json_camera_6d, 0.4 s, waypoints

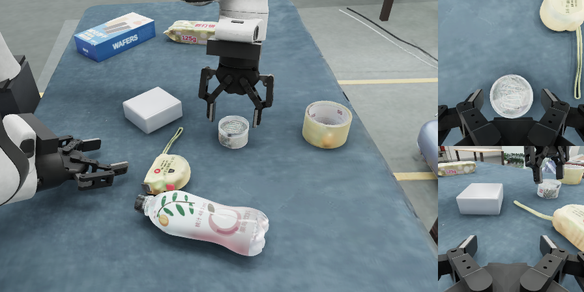R -203 17 726, 65 -14 74, 71 46 -54, 85. L 29 -52 764, -8 93 36, -97 -15 17, 78. Camera 506, 0 -76 -65
{"right": {"position": [-0.203, 0.017, 0.726], "rotation": [0.264, -0.878, -0.399, 0.710, 0.457, -0.536], "gripper": 0.085}, "left": {"position": [0.029, -0.052, 0.764], "rotation": [-0.212, 0.335, -0.918, -0.974, -0.146, 0.172], "gripper": 0.078}}

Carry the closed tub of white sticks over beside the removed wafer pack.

{"right": {"position": [-0.202, 0.017, 0.725], "rotation": [0.258, -0.880, -0.400, 0.706, 0.454, -0.544], "gripper": 0.085}, "left": {"position": [0.030, -0.050, 0.766], "rotation": [-0.213, 0.335, -0.918, -0.974, -0.149, 0.171], "gripper": 0.078}}
